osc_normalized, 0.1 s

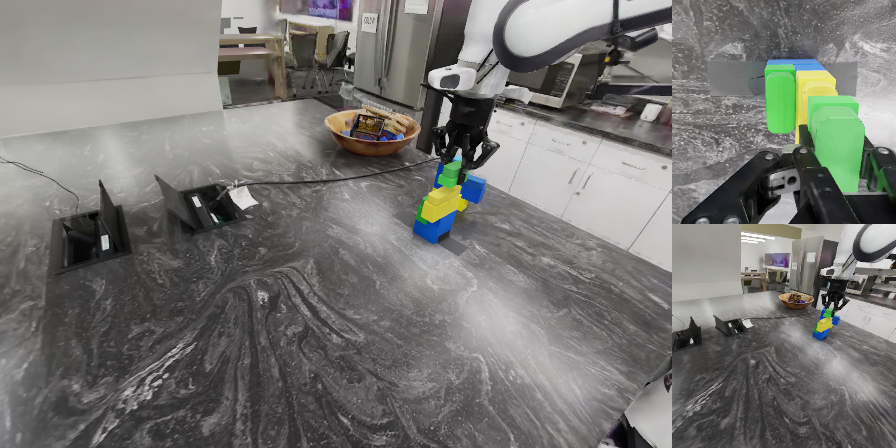R 504 -80 167, -1 1 -100, -95 30 2, 31. Camera 382 576 464, 43 -69 -57, -83 -55 4

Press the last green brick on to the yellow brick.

[0.000, -0.001, -0.017, 0.001, 0.002, 0.004, 1.00]
